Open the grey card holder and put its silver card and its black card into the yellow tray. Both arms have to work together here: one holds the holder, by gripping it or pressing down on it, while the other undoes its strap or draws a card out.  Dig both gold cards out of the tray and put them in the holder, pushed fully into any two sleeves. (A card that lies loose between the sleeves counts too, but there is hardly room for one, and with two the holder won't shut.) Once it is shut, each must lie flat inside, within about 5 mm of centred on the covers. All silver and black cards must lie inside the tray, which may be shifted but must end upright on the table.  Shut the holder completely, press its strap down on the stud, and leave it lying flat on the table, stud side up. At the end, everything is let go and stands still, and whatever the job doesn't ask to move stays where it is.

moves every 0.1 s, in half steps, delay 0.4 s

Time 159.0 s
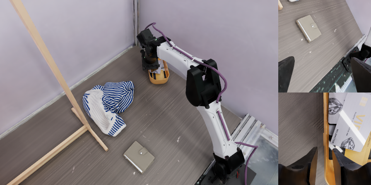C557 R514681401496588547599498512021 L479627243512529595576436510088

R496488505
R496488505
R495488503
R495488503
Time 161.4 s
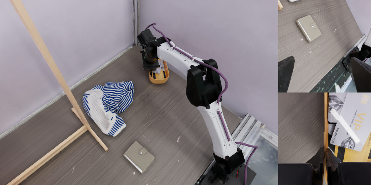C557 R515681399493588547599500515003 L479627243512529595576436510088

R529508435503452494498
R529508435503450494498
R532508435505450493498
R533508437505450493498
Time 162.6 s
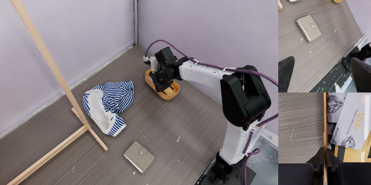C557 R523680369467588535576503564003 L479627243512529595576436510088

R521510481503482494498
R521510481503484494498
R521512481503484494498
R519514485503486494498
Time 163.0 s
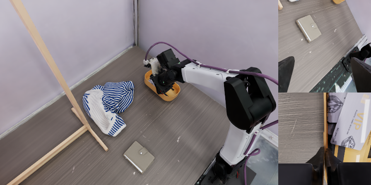C557 R524680366464587533571503570003 L479627243512529595576436510088

R516514491502490492498
R514512496503492494498
R514512496503494494498
R514512496503494494498
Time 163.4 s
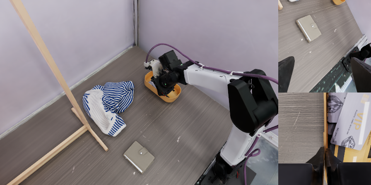C557 R525679364463587531568503573003 L479627243512529595576436510088

R514512496502494492498
R512512497500496493498
R510508501501498495498
R510508501
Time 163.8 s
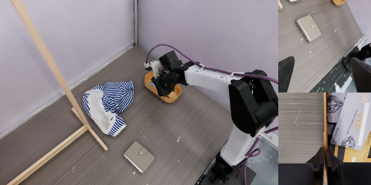C557 R525679364462587531567502574003 L479627243512529595576436510088

R509506499
R505504501
R503502501
hold
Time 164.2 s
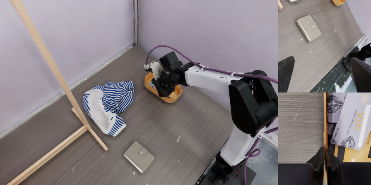C557 R526680363463587531565501576003 L479627243512529595576436510088

hold
hold
R499502498498500501521 L509540539483502487478
R499502498498500501521 L516582576466504473478
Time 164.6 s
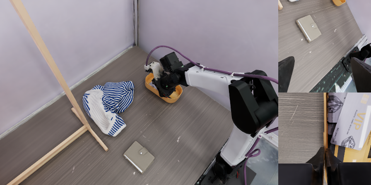C557 R527681363464588531565500576003 L479627243512529595576436510088

R511454482498500501531 L521618613450506462462
R523406468498500501515 L527628627447506457477
R505404421494502497515 L530602628455506454462
R480418385489502493506 L533570633467506455477
R451464348481502488508 L537556640471506454467
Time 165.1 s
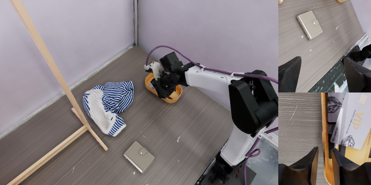C557 R527680363464588531565500576023 L480635248515539591572433517064

R437508319471502482505 L541570638469508454482
R442528312467506480508 L545566606479506464482
R455532314468512477505 L546554575490506475500
R457526322471516478508 L547538549502504487500
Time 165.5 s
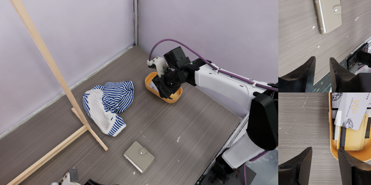C557 R527666355463586534565498576040 L482661266527564572556429543021

R456520324474518478505 L544526553509504492500
R462526342476518479507 L531510546513504495500
R463532360479518480500 L518498536511502496500
R475546408486518483500 L507480528511500498500
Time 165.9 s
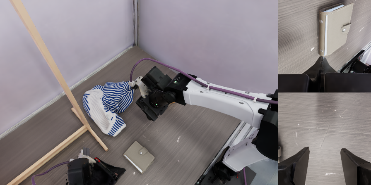C557 R512667325468592520561504579050 L488678280538570560545429555000

R485556446492516486500 L504474523511500498500
R495564475496514489500 L506478518509502499500
R497574488499512491500 L506480518509502499500
R504564491498508489500 L505480516506502499500
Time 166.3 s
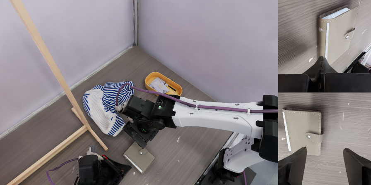C557 R505670301474596512562508578056 L491682284540569561544428553000

R504548491499504491500 L504484511
R502526492499502494500 L505492504
R505520493500500493500 L505500497
R510522490499500491500 L504504495
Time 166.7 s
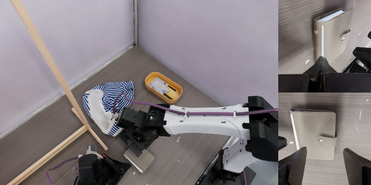C557 R504677299476596512567508574056 L491680285540567563544426551000

R513522490498500489500 L503504494
R513520490498500489500 L501504495
R510516494499500491500 L500504496
R510510497 L500504496
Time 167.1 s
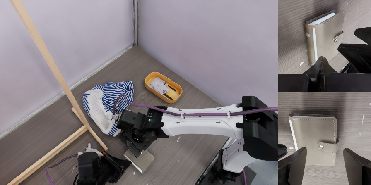C557 R502678299475596512567509574056 L491679287540566563544425550000

R508502498 L500504496
R506500499 L500504496
R504498500 L500504496
L500504496
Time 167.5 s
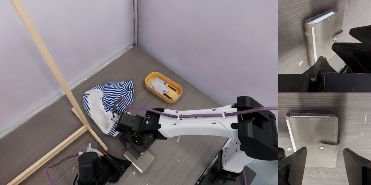C557 R503680298478597512567507574056 L492679286541566563544425550000

L500504496
L500504496
L500504496
L500504496
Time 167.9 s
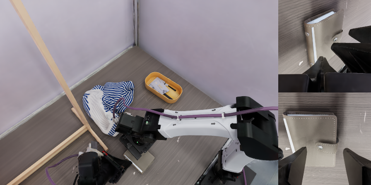C557 R504681298479597512568506574056 L492679286541566563544425550000

L498504497
L499504498
hold
hold
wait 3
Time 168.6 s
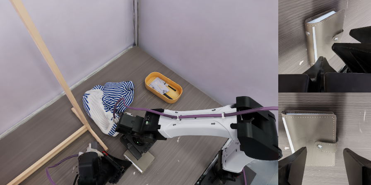C557 R504681298480597512568505574056 L492679286541566563544425550000

hold
R503508498499498503500 L512514505500498500500
R508516498499496505500 L524522509500496500500
R508518498499496505500 L525524511
R505518497499496505500 L521526513502494503500
R493508500500496507500 L512522516505494504500
R491506501500496507500 L504514519506492503500
R491506501500498507500 L501516518506494503500
R491506501500498507500 L499520514505496504500
R491506501500498507500 L499524510505498504500
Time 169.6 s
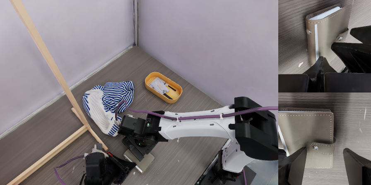C557 R506684298481597511567505574056 L496683286542567561543426552000

R492506502500498507500 L500530507
R491506501500498507500 L499536503
R493506500499498505500 L498540501
R493506500 L499540498496498505500
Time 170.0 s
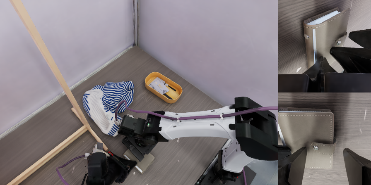C557 R506684298480597511567505574056 L497683288541565564542424551000

R493506500 L497540495494496506500
R493506500 L496540493492496507500
R492506498 L495540491492496507500
R492506498 L495540491491496508500
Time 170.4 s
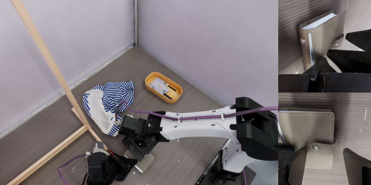C557 R506684298480597512566505575056 L497683289542563565541422548000

R492506498 L495540491491496508500
R493506500 L495540491491496508500
R493506500 L495540491492496509500
R493506500499500505492 L495540491492496509500
R492506498499500505492 L495540491493496508500
R495506499499500505484 L495540491492496507500
R497506502501502502484 L495540491491496508500
R500506504503502501484 L495540491491496508500
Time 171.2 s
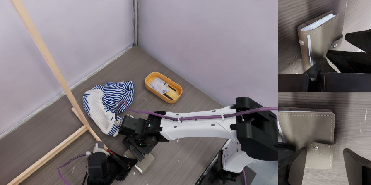C557 R506684298479597511566505575055 L497683289543562566540422548000

R503506510505502497484 L495540491491496508500
R503506510505502497485 L495540491491496508500
R503506510505502497488 L495540491491496508500
R503506510503502498490 L495540491491496508500
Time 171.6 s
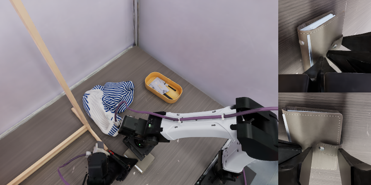C557 R505684296476597508565510576038 L497683289543562566540422547000

R502506508503502498492 L495540491491496508500
R502506508503502498492 L495540491491496508500
R503506505 L495540491491496508500
R501506506 L495540491491496508500
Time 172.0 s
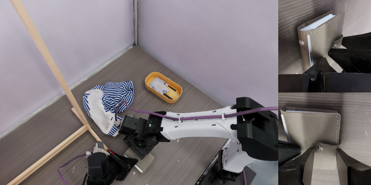C557 R505684297476597509565509575033 L497683289543562566540422547000

R501506506 L495540491491496508500
R501506506 L495540491491496508500
R501506506 L495540491492496509500
R501506506 L495540491491496508500
R501506506 L495540491491496508500
R501506506 L495540491491496508500
R503504505495502507490 L495540491491496508500
R503502505484502516490 L495540491492498509500
R503502505475502524490 L495540491492498509500
R502500503466500529490 L495540491491496508500
R502500503464500530490 L495540491492496509500
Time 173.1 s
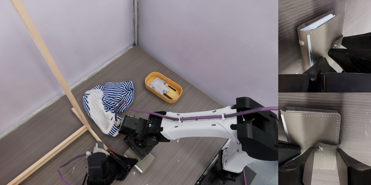C557 R505684297476597509565509575033 L497683289543562566540422547000

R502500503464500530490 L495540491491496508500
R499498503464500530490 L495540491491496508500
R499498503462500531490 L495540491492496509500
R498498501462500531490 L495540491492498509500
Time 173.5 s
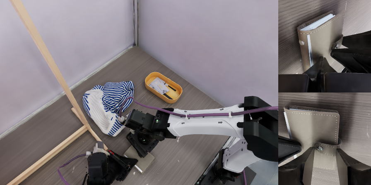C557 R505683297466594499564524573034 L497683289543562566540422547000

R498498501462500531490 L495540491492496509500
R497496499463500533490 L495540491491496508500
R496496500463500533490 L495540491491498508500
R495494499463498533490 L495540491492498509500
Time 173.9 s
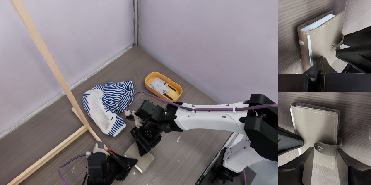C557 R506683297453587483559545567034 L497683289543562566540422547000

R494494497463498533490 L495540491492498509500
R494494497473498525490 L495540491491496508500
R491496496482498517490 L495540491491496508500
R490496494489498509490 L495540491491498508500
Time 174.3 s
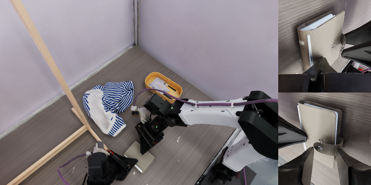C557 R506682298441575470552564557035 L497683289543562566540422547000

R491498496494500506490 L495540491491498508500
R491498496494500506490 L495540491491498508500
R491498496494500506490 L495540491491498508500
R491498496496500505490 L495540491491498508500
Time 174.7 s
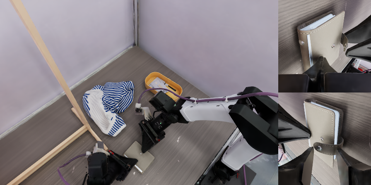C557 R507682298434565462545575549035 L497683289543562566540422547000

R489498497496498505490 L495540491491498508500
R491498496496498505490 L497540490491498508500
R492500498508498493509 L497540490491498508500
R493500500520498482500 L494540490491498508500
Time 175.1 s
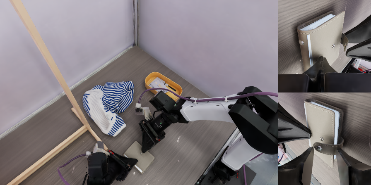C557 R507682299433564462545575548035 L497683289543562566540422547000

R494500501531498473514 L495540491491498508500
R495502503540500465509 L495540491491498508500
R503498510542500464506 L497540490491498508500
R509480516537502467500 L496538489491498508500
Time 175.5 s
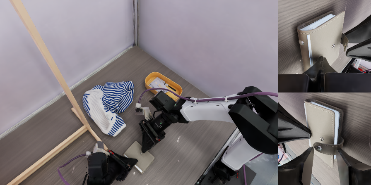C557 R507682298434565462545575549035 L497683289543562566540422547000

R515474522535502468500 L494540490491496508500
R518472520533502469500 L494538490491496508500
R525472523535500468500 L494540490491496508500
R532472528535498468500 L496540489491496508500
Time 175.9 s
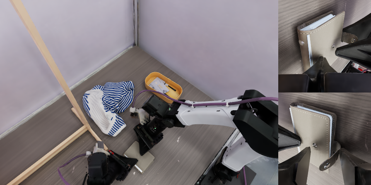C557 R506685299448583478557552564045 L497683290543561566540421547000

R530474524525500476500 L494540490491496508500
R534480527521500481500 L494538490491496508500
R536486526516498484500 L494540490491496508500
R536488526514498485500 L496540489489496509500
